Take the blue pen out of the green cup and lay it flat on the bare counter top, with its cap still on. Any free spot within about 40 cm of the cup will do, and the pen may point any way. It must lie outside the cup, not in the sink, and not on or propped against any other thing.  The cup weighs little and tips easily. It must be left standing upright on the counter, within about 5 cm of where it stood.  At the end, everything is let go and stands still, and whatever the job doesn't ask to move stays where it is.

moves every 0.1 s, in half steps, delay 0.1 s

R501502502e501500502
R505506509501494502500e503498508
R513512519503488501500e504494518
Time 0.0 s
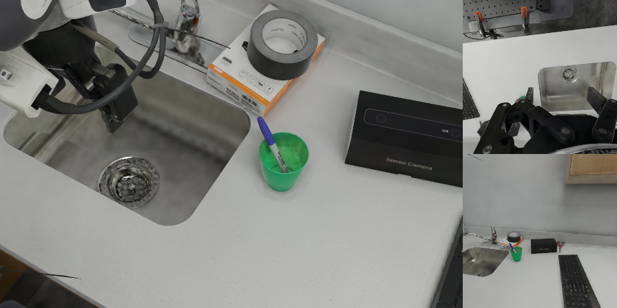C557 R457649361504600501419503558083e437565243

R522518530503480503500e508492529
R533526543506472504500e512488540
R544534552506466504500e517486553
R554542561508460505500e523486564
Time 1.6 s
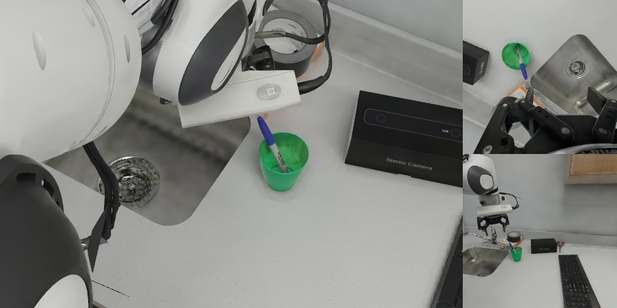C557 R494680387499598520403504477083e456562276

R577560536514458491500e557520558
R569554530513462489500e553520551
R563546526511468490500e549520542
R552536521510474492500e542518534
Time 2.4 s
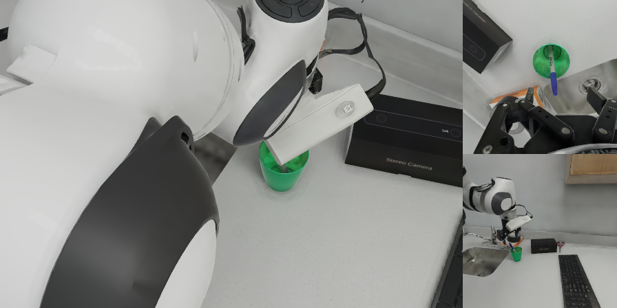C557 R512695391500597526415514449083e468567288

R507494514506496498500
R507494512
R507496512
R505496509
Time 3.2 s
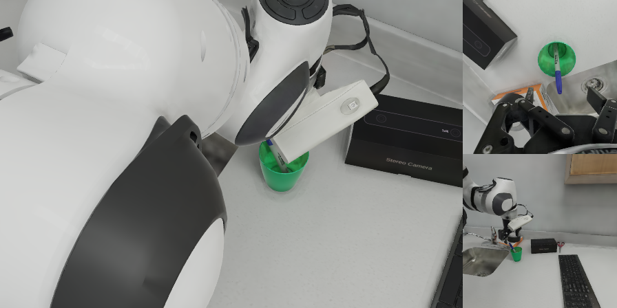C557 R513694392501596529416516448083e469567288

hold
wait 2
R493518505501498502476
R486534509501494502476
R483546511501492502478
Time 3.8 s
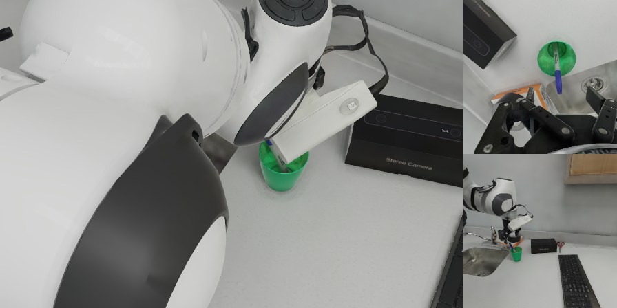C557 R512695393500596529417516447075e470567289

R488538509500494500488
R495534508500496500475
R499528509500498500477
R499524509500498500480
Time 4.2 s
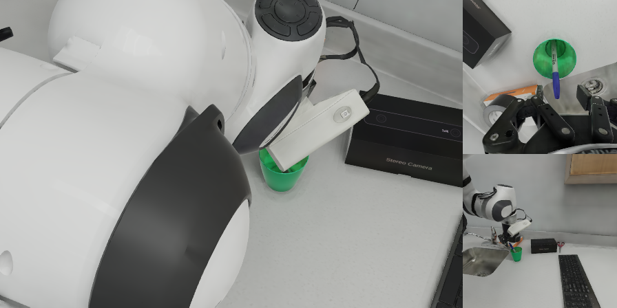C557 R510701394499596529418516445046e473569292

R499522509499498498490
R499520509
R497520510
R497520510
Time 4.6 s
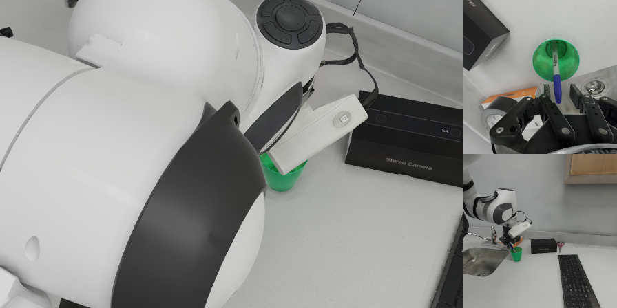C557 R510704395498596529418515445035e475571294

R498518507
R499514504
R501508504
R501504502
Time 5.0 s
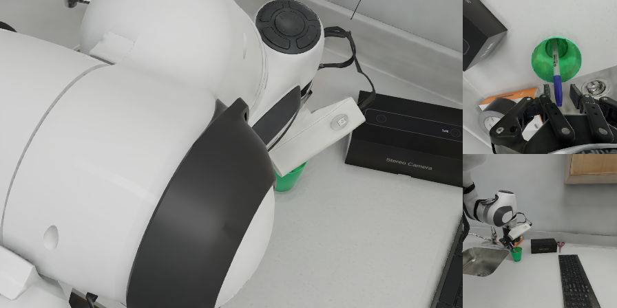C557 R510706396498595530418515445035e476572296

hold
hold
hold
R502502499497500499465
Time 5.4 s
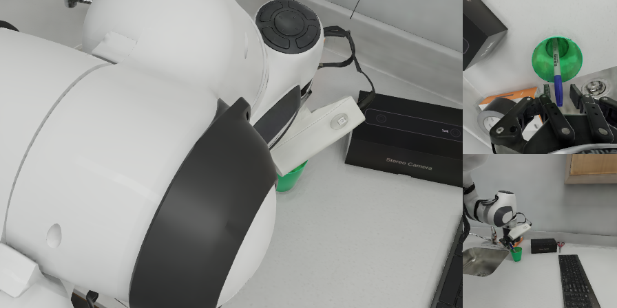C557 R510706396498596529419516444035e476572296

R502502499497502499465
R502502499498502501468
R500500500498502501478
R499500498500502500487
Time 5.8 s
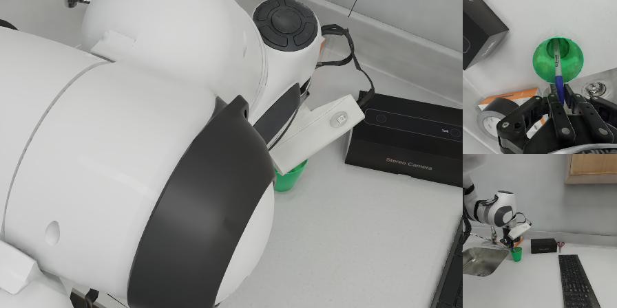C557 R510706396499596529419516444014e476572296

R499500498500500500487
R499500498500500500487
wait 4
R497466499
R496432501
R491400503
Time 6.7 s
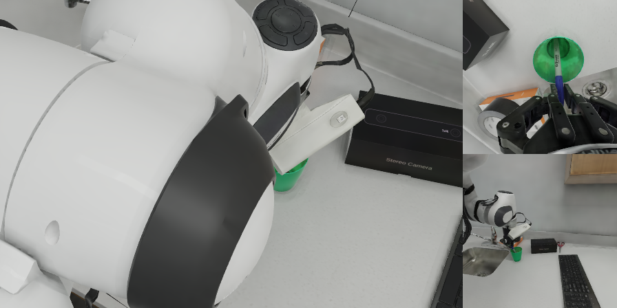C557 R511705397500596529418517445014e474571295

R484378504
R477368502
R473370501
R475406496
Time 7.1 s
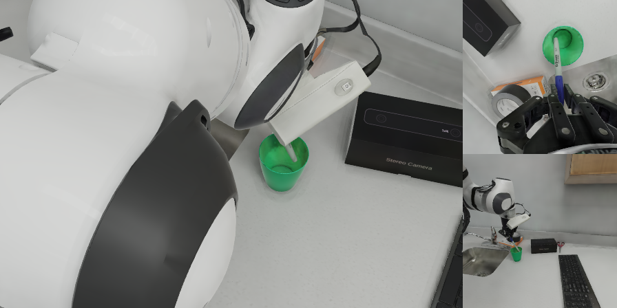C557 R510688399500595530419518445014e469567290

R480444492
R483476489
R488494490498500505490
R488498490498500505490
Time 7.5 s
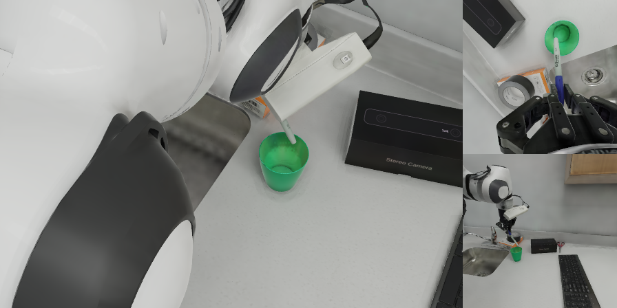C557 R509682399501596529419518445014e465565286

R489496493
R492494495
R494492496
R499492496
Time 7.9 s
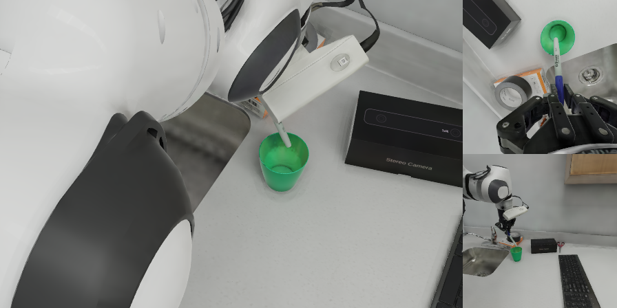C557 R507682399499596529418516445014e465565286

R502496495
R503498497
R503502497
R501504497
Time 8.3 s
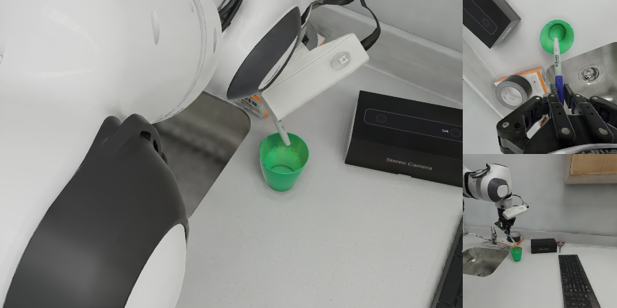C557 R508681399499596529418516445014e465565285

R499504498
hold
hold
hold
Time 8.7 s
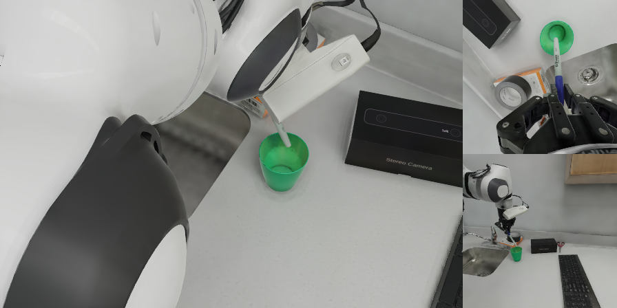C557 R507682398499596529418516444014e465565285

hold
R506502470489498493490
R510504441480496486490
R514504427475496484490
R519506412471498479490
R520508403468500477490
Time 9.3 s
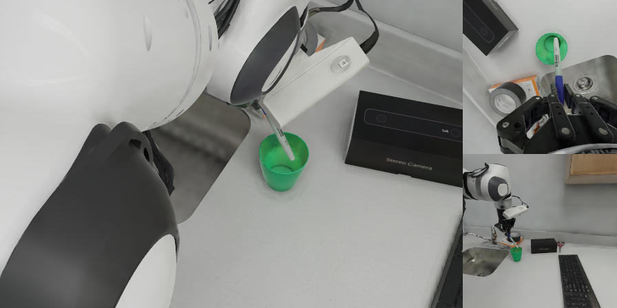C557 R508683390503598519421514440014e463564283

R521508412471500479490
R521514412470500477490
R522520409470500475490
R522520420472500476490
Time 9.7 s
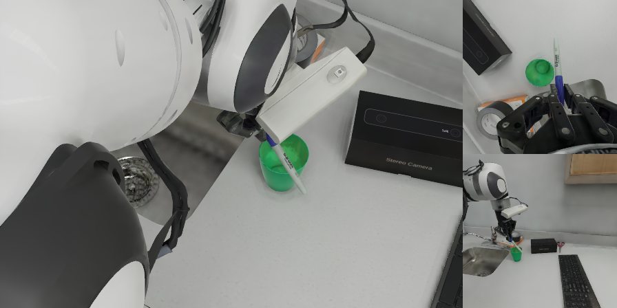C557 R510686377512599504424512436014e461563280

R522528420472498476490
R524532419470498475490
R521530429474498475490
R520538431472498476490
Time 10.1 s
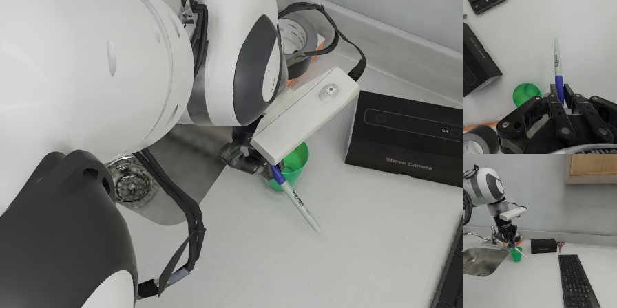C557 R512691364521597489427509433014e460563279

R518546434471498474490
R518546444474498475490
R518558451474496475490
R518568455472496476490
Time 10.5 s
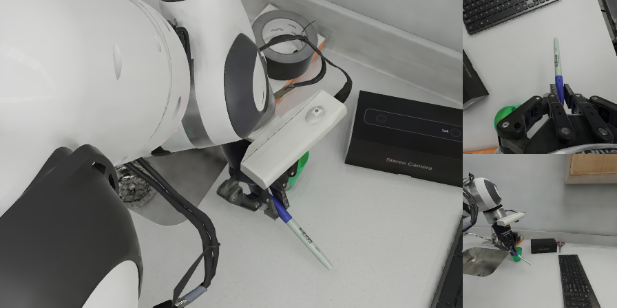C557 R513697353531592476429506430014e461564281

R517564466475496477490
R516574473473496478490
R514582480472496476490
R514574491477496477490
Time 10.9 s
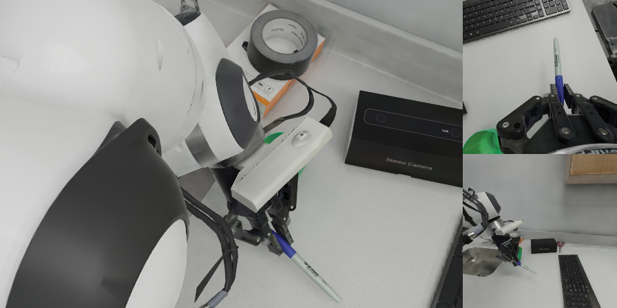C557 R515707344540584463431501428014e466566288

R514576503480496480490
R516570514485496482490
R519564517490498484490
R520550520493498488490
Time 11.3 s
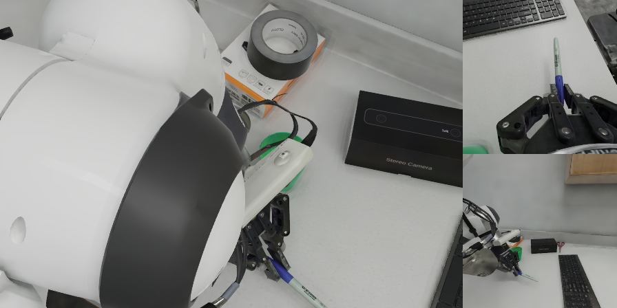C557 R514715340545578456432498427014e472570295

R520544520498498488490
R519538523500498489490
R519534523500498489490
R517532524503498490490
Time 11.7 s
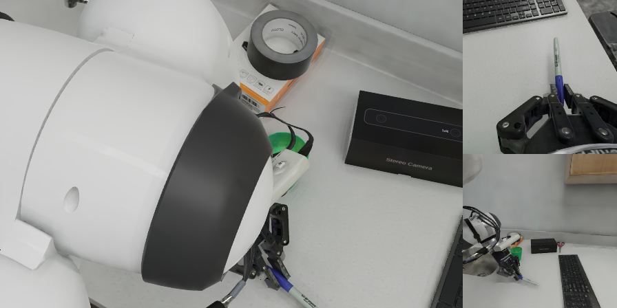C557 R515721340546576454432496427014e476574301

R517530524503498490490
R515528524503498490490
R515530524504498492490
R513530525504498492490
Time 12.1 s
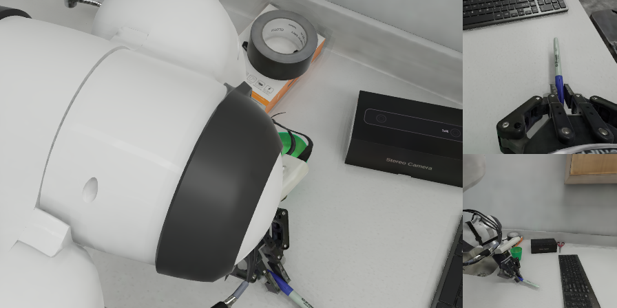C557 R515724339546575453432496427014e477576303

R515526524504498492490
R514522527504496492490
R514518527505496492490
R514514527505496492490
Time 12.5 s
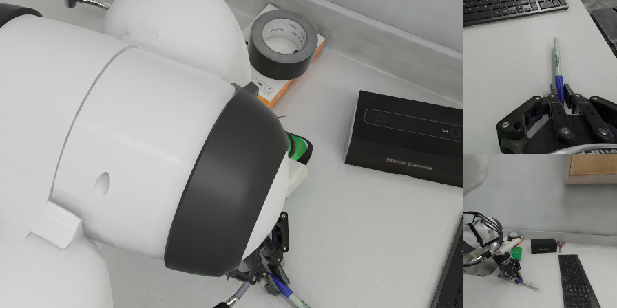C557 R515725339546575453432496427014e478577304

R513514525505498492490
R513512525505498492490
R509514520504498494490
R505512515
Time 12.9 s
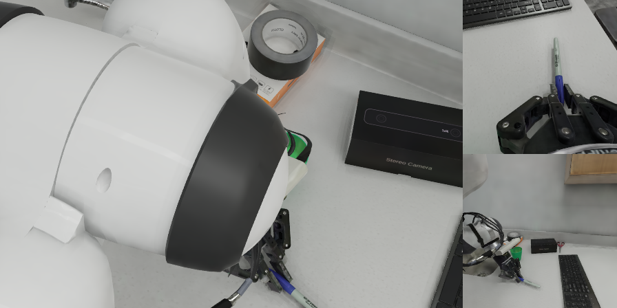C557 R516726341549574454432499426014e478578305

R503508508
R501504504
hold
hold
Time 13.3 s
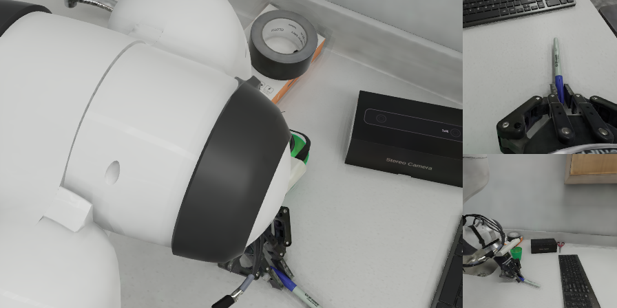C557 R517727343550574455433500426014e479579306

R500496500500500500540
R499496498500500500540
R497492499500500500540
R497490499500500500540
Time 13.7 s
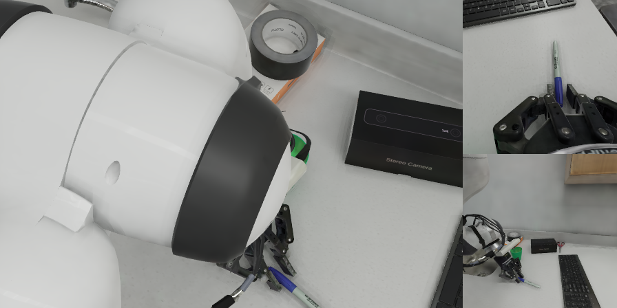C557 R517727343550574455433500426033e479579306

R493458505500500500540
R486428509500500500540
R478386515500500500531
R469356513496500501522
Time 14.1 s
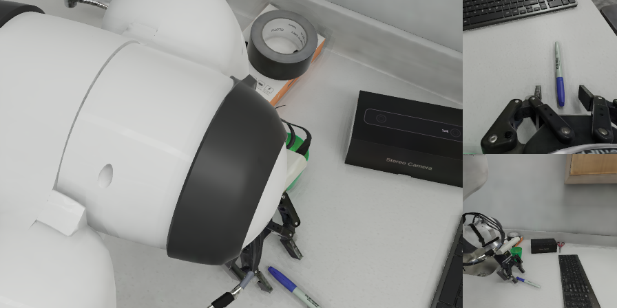C557 R517724345550575456433502426065e477577305

R472378499494500502513
R479416489
R482456475492500503500
R486482467492502503500
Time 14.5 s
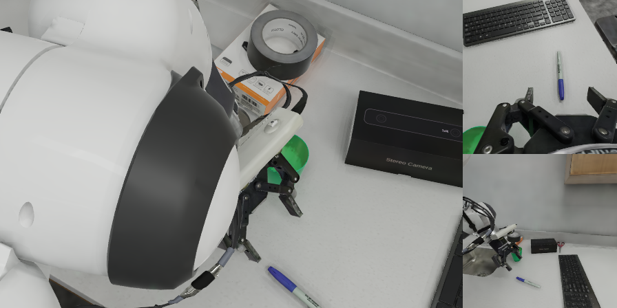C557 R515709350551575458433504426083e471571298

R484492468491502503500
R485490471492502503500
R489488481494502502500
R493488488
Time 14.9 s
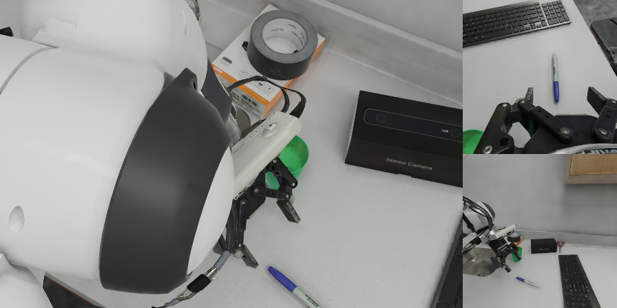C557 R513709346550574455433501426083e470570297

R498490494
R501494497
hold
hold
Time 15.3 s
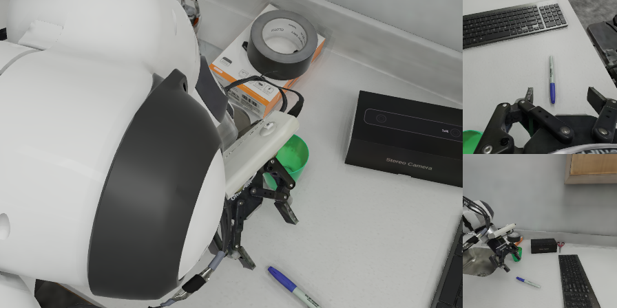C557 R513707346550574455433500426083e469570296

hold
hold
hold
hold
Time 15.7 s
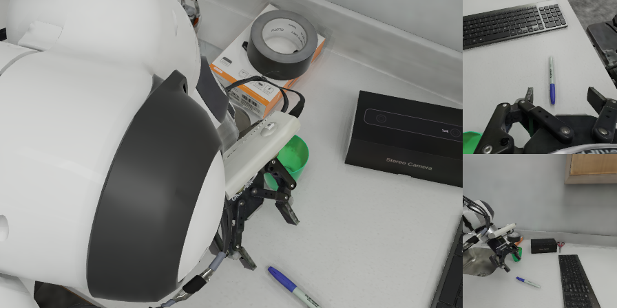C557 R513707345550574455433500426083e469570295

hold
hold
hold
hold
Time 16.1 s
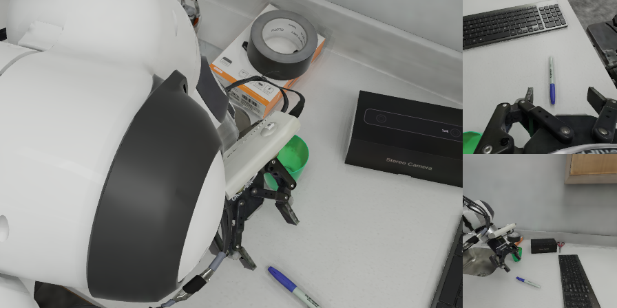C557 R513707345550574455433500426083e469570295

hold
hold
hold
hold
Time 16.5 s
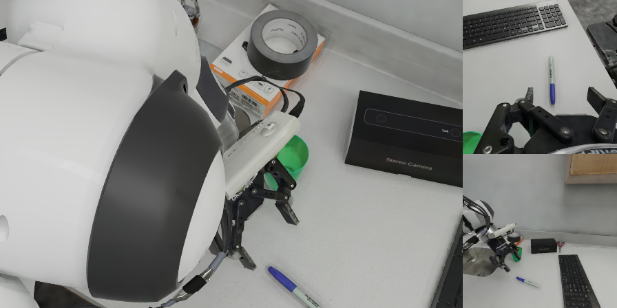C557 R513707345550574455433500426083e469570295

hold
hold
hold
hold
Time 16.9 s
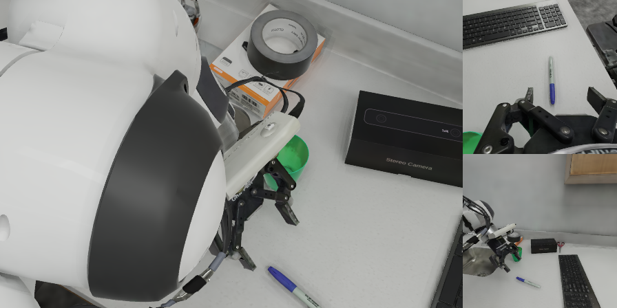C557 R513707345550574455433500426083e469570296

done
